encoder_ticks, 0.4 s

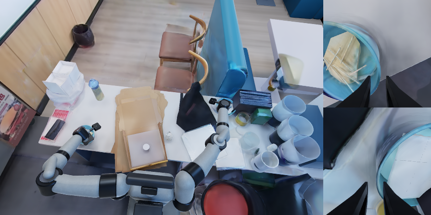R joints -67 33 -52 -36 -13 19 -68, 574 -447 71, 13 -15 -98, 86 -47 19, 18. L joints -91 91 -101 -107 35 45 -37, 275 458 76, 12 11 -99, -63 -76 -16, 19. Camera -101 -42 1186, 51 3 -86, 9 -100 1
1285,2418,1461,1644,1898,2270,1273,18,1011,3088,900,834,2447,2560,1629,19

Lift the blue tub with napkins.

1316,2385,1540,1682,1828,2267,1281,20,971,3107,901,812,2424,2587,1591,20
